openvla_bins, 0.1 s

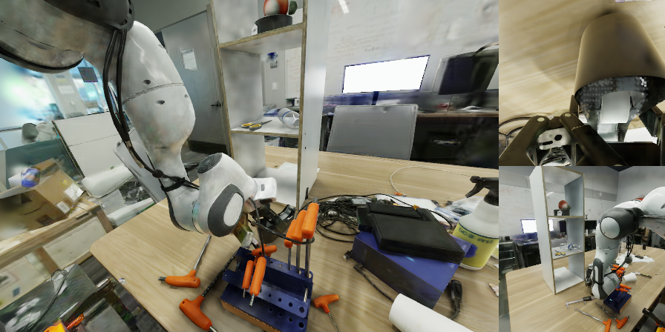R 94 192 603, 54 59 60, -54 -31 78, 59. Camera 479, -8 -90 -42

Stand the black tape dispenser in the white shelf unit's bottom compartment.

128 123 126 128 128 128 57
